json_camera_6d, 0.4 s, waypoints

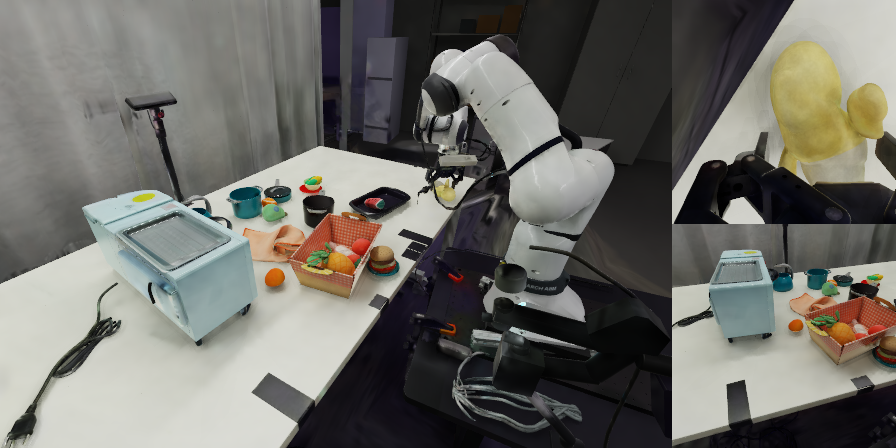R 444 -140 1334, 0 85 52, -100 2 -3, 88. Camera 598, 0 -85 -52
{"arm": {"position": [0.444, -0.140, 1.334], "rotation": [0.035, 0.519, -0.854, -0.999, 0.020, -0.028], "gripper": 0.088}}

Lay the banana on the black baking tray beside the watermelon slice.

{"arm": {"position": [0.444, -0.138, 1.331], "rotation": [0.034, 0.519, -0.854, -0.999, 0.019, -0.028], "gripper": 0.047}}
